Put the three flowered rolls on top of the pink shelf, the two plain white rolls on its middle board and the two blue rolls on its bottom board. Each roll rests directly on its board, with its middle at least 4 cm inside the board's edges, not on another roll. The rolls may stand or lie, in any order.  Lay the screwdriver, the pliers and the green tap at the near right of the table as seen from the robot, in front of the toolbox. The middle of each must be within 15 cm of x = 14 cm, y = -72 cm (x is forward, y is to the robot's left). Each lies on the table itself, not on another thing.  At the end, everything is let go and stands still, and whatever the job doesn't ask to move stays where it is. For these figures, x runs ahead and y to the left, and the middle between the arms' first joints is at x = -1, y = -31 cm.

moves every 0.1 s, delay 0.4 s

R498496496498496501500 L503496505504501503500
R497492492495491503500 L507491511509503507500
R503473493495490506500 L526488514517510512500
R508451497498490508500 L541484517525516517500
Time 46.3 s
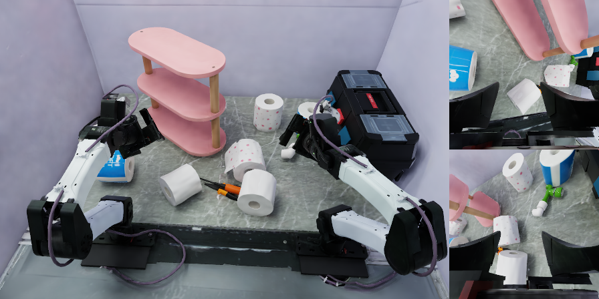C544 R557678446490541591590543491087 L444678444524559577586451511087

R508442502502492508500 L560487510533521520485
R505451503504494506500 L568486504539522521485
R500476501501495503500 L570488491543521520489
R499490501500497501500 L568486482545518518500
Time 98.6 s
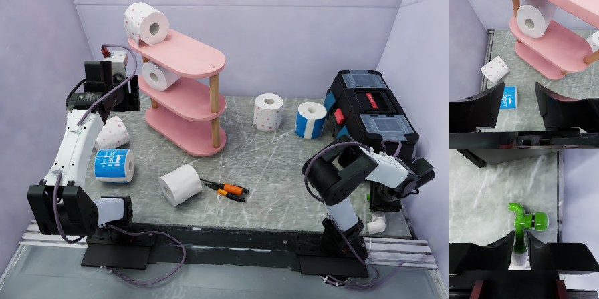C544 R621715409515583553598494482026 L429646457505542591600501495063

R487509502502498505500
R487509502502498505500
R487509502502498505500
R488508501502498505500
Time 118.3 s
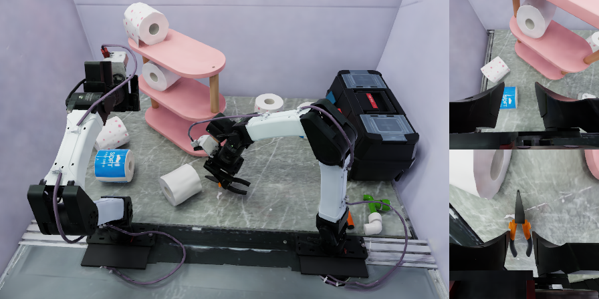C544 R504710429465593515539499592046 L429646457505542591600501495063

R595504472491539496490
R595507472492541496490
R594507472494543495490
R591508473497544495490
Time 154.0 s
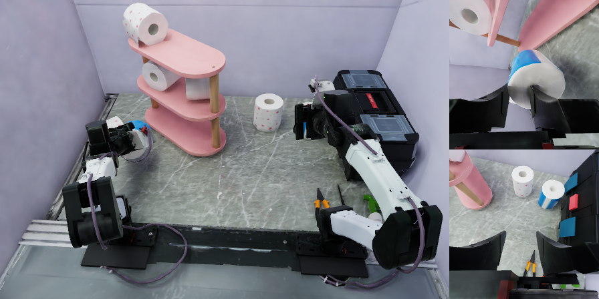C544 R563662446480541589597498523064 L424684463536529589531586460035

L517471514534528512490
L516469505527520508490
L515467501523517506490
L515466497520515505490
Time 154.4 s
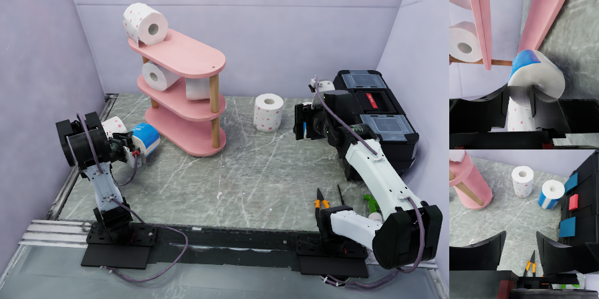C544 R563662446480541589597498523064 L425695469564519574507595470035

L515466496519515504490
L515467496518514504490
L515468496518514504490
L514471496515513503490
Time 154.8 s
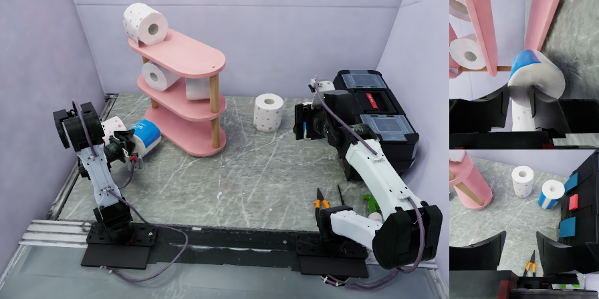C544 R563662446480541589597498523064 L425696473569514571501598479035

L513477495512512502490
L512483494508510501490
L510489494505508500490
L507494495503506500490
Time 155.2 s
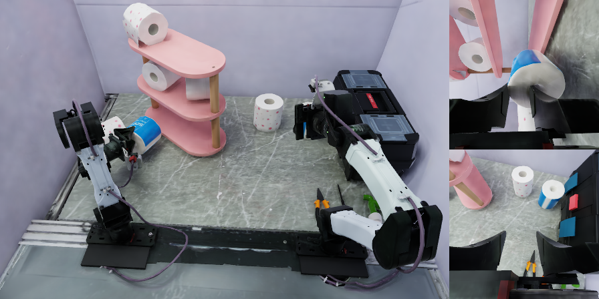C544 R563662446480541589597498523064 L425693473571511570498599486035

L504496497502503500490
L501498498
L500499500
hold
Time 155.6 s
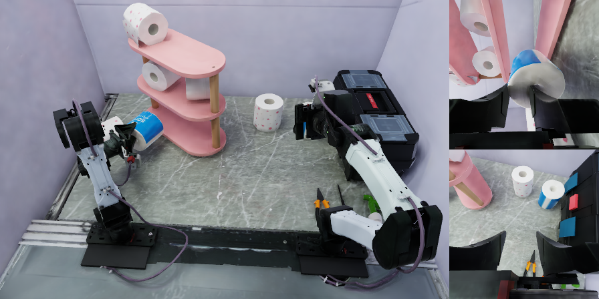C544 R563662446480541589597498523064 L428689472576507564496600494035

hold
hold
L499502500
L499502500
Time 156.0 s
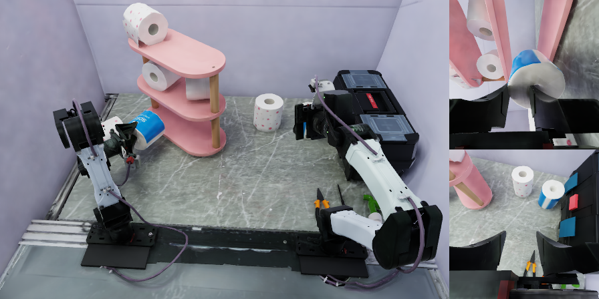C544 R563662446480541589597498523064 L428688472578506562496600496035

L499502500
L500500505
L501497511498497499490
L503495516498497499490
L504493521500497500490
L503493521501499501490
L504496520
L501501514
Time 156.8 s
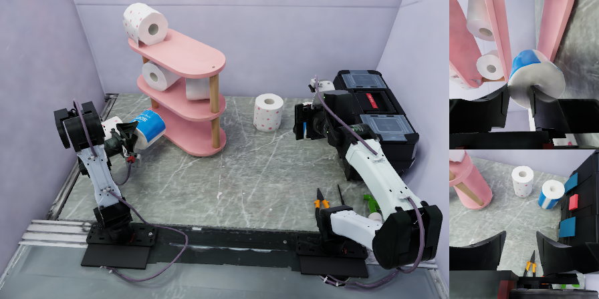C544 R563662446480541589597498523064 L430687472578506562496600495035

L499506510
L496506507
L495504506
L495503506
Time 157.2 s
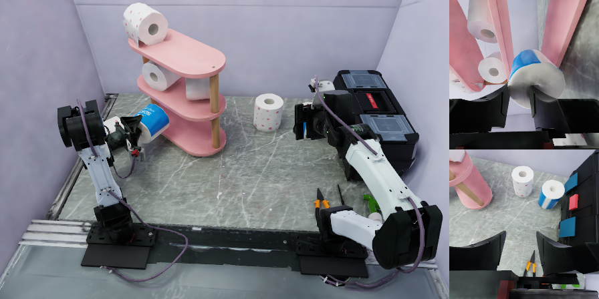C544 R563662446480541589597498523064 L433684477578506562494600498035

L496503505
L496503505
L497502503
L498500502
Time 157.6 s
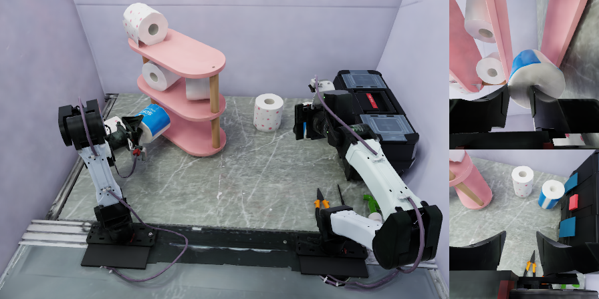C544 R563662446480541589597498523064 L433685478578506562495600496035

hold
hold
hold
hold
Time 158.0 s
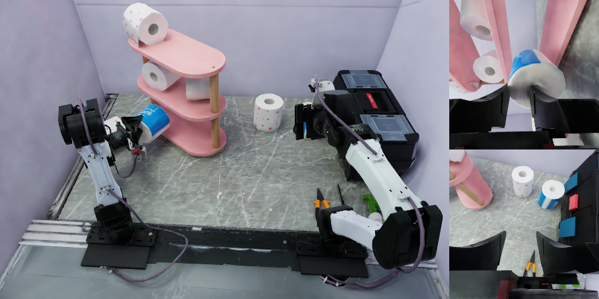C544 R563662446480541589597498523064 L432686479577507563495600495034

hold
L502500509501499499490
L503499518501498499490
L508501528
L513500534
L516500536
L516503537
L515504536
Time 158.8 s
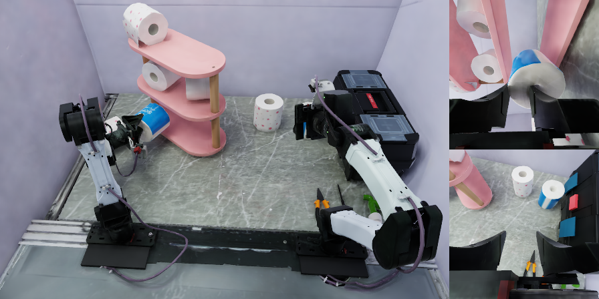C544 R563662446480541589597498523064 L432687482577506563496600495034

L514505536501498499490
L513505533
L512504530
L510504521502499500490
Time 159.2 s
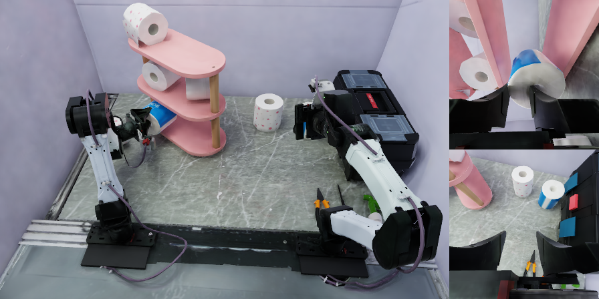C544 R563662446480541589597498523064 L438687493578506563496600496034

L508504514
L505504507
L503502503501500500490
L502498501501500500530
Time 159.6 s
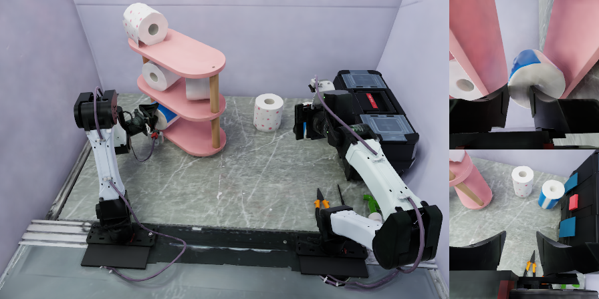C544 R563662446480541589597498523064 L442690503578505563497600496034

L502497501501500500530
L502497501501500500528
L502507499496500499500
L502508499496500499500
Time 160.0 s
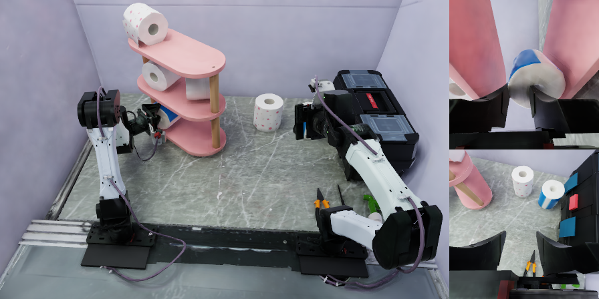C544 R563662446480541589597498523064 L444692505578505563496600496035

L502508498496500499500
L502507498496500499500
L501507498497500500500
L500506498
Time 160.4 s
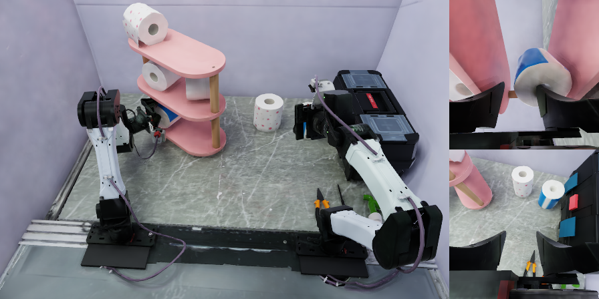C544 R563662446480541589597498523064 L444689506578503563496600501063

L500504498
L499502499
L500501499
L500500500500500500500
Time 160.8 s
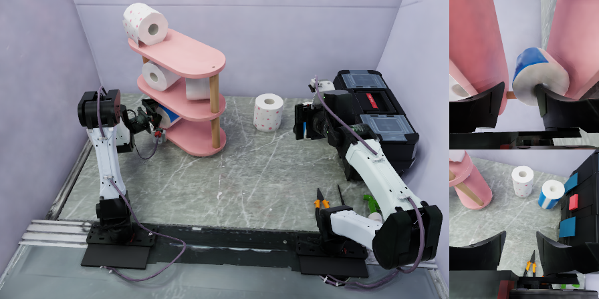C544 R563662446480541589597498523064 L444690506578504562496600499063

hold
hold
hold
L497499496500499500500
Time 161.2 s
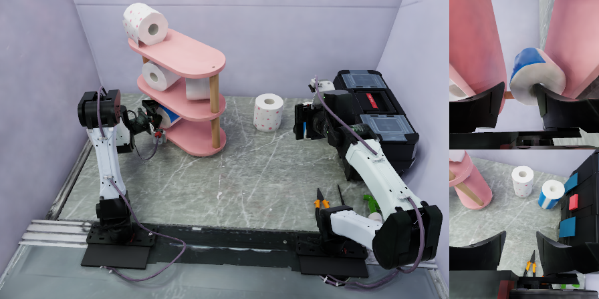C544 R563662446480541589597498523064 L444691506578505562497600497063

L495499492499498500500
L492498487498497500500
L488492486500497500500
L488489485500497500500
L485487488501496500500
L488487492502497500500
L492487497503498500500
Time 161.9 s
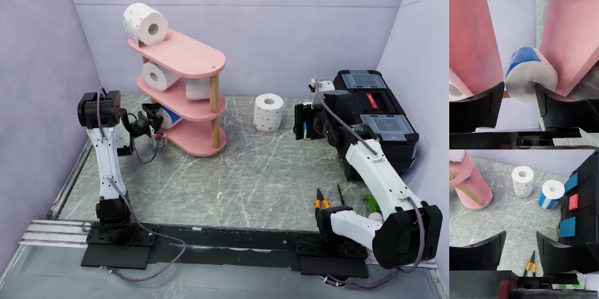C544 R563662446480541589597498523064 L444694503577507563497600493063

L494489500503499500500
L494489501503499500500
L494489501503499500500
L494489501503499501500
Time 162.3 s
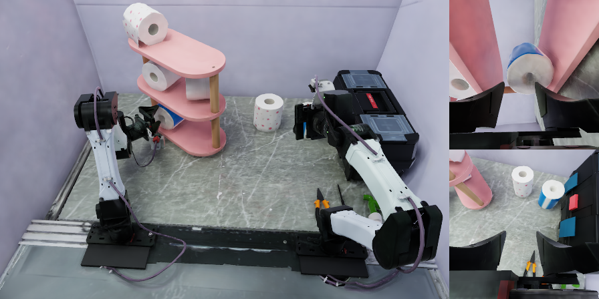C544 R563662446480541589597498523064 L442694499576508565498600491063

L495489500503499501500
L498490500
L500495500
hold
L500503500
L500503500
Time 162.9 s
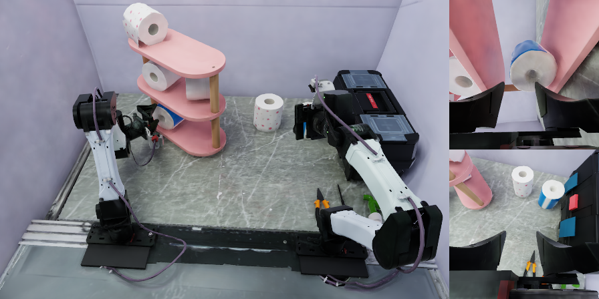C544 R563662446480541589597498523064 L441692499575507566497600493063

L500503500
L500502500
hold
hold
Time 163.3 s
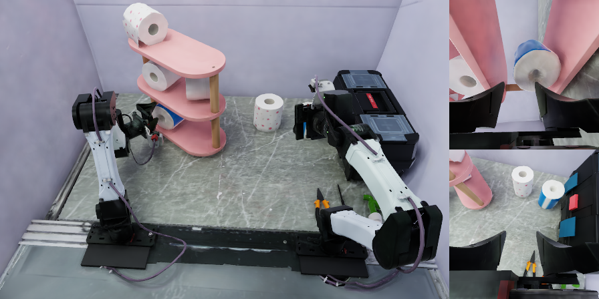C544 R563662446480541589597498523064 L440690499575506566497600494063

L497501493499501499500
L494500487499501498500
L487501482492498491500
L483499481487495486500
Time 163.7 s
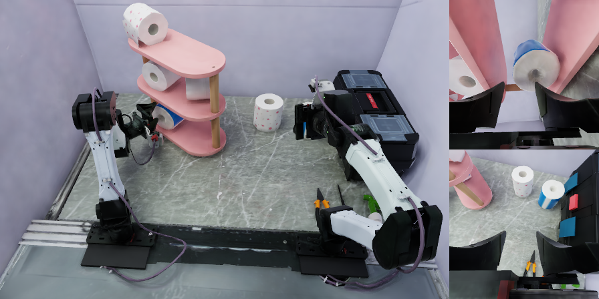C544 R563662446480541589597498523064 L440691499575507566497600493063

L472490475480490475500
L462484469475486468500
L452481460473482461521
L448479455473480457521
L448485451474479454515
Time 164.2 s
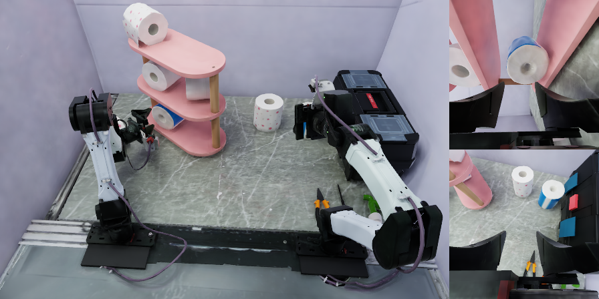C544 R563662446480541589597498523064 L435694494572508569505598482063

L450489450476479452500
L453499455477480450500
L457506460478481448500
L462516471479483447500
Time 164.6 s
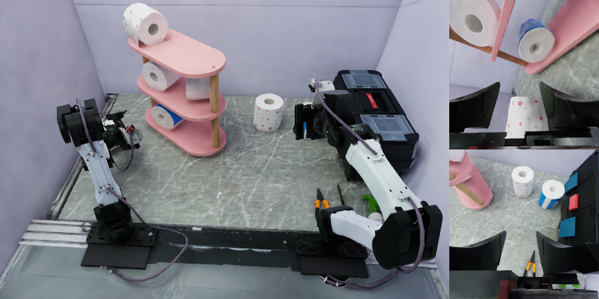C544 R563662446480541589597498523064 L418688482557504582542584466083

L466523479480485446500
L474529489483488451500
L479533497485490455500
L486526503489494468500
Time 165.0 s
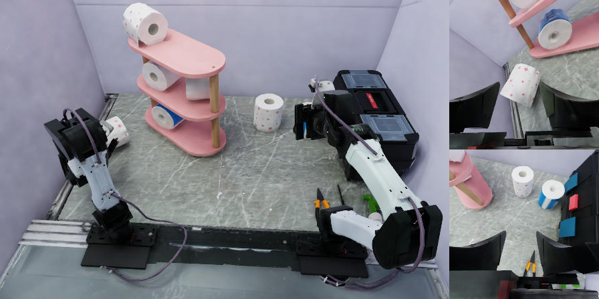C544 R563662446480541589597498523064 L399686468534500594581550470084

L489516506494496480500
L492507506498498491500
L494503505499498495500
L494499504
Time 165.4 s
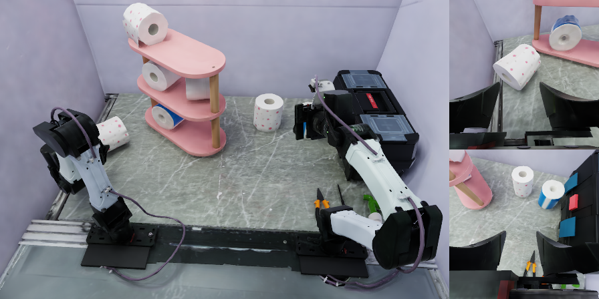C544 R563662446480541589597498523064 L391695463522505597598503478084

L493497504
L494497504
L494497504
L494497504
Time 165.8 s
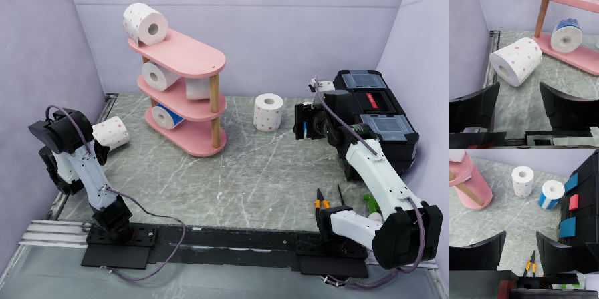C544 R563662446480541589597498523064 L390699464521507598597489480084

L496498503
L498499501
hold
hold
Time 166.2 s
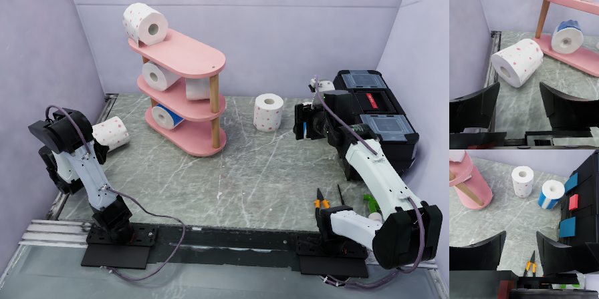C544 R563662446480541589597498523064 L389699464520506598597489480084

hold
hold
L504503504499503499500
L507506507499505499500
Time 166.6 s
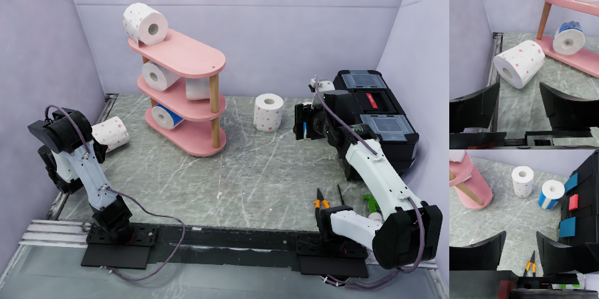C544 R563662446480541589597498523064 L388698465519506598598490481084

L509507512499506499500
L511508515499507499500
L513506516499508499500
L512505515500507500500
L511505514500506500500
L512507513499506499500
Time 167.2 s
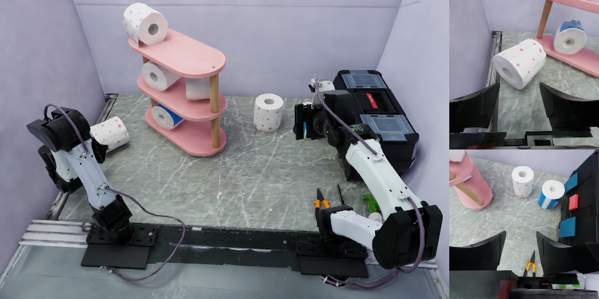C544 R563662446480541589597498523064 L388700466521506597597489479084

L511506513499506499500
L510505514499506500500
L510506512499505499500
L510507511499505499500
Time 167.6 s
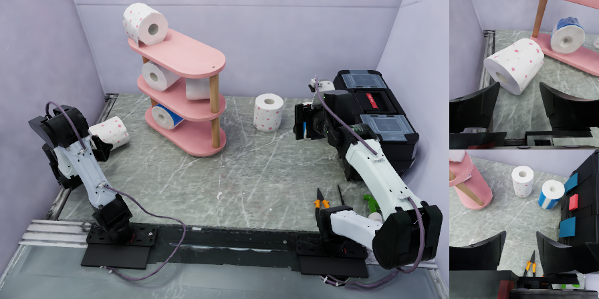C544 R563662446480541589597498523064 L391702471528507596596487473084

L509507507499504499500
L506503505
L504499503
L503498502
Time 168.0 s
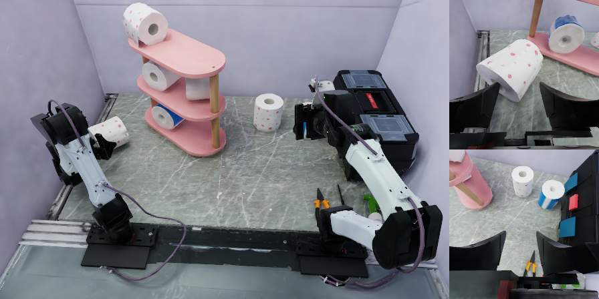C544 R563662446480541589597498523064 L393704475532507594594487469084

L504498502
L504498502
L504499502
L502499501
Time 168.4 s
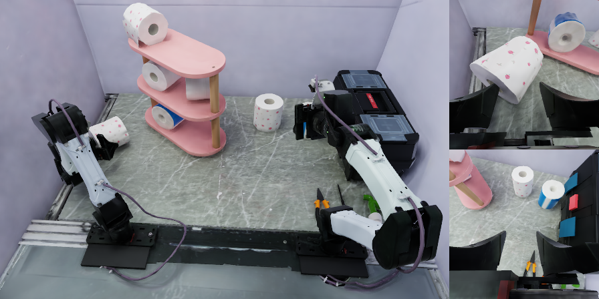C544 R563662446480541589597498523064 L394705476534508594594486467084

hold
hold
hold
L505497496500500500460
L509495493500500500460
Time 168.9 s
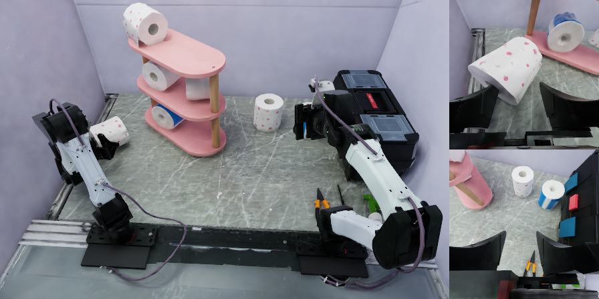C544 R563662446480541589597498523064 L395705476535508593593486467084

L514494488500500500460
L518492484500499501460
L514494487500499500460
L509497491499499500461
L503492496499499499463
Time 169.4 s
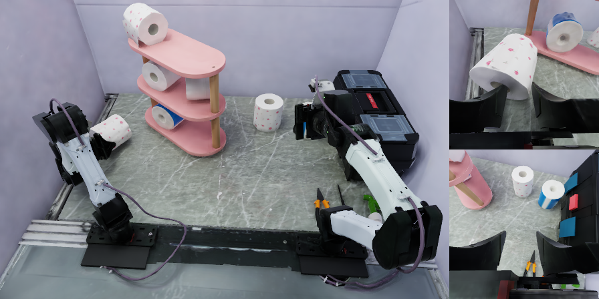C544 R563662446480541589597498523064 L396705476535508593593485466046

L502487496498499499464
L502479497500499500465
L500474498502499502465
L500482498
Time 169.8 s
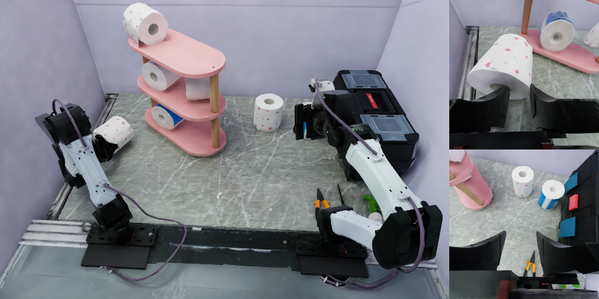C544 R563662446480541589597498523064 L400705473536508593593484466036

L500491498
L500497498
L500497498
L499496499
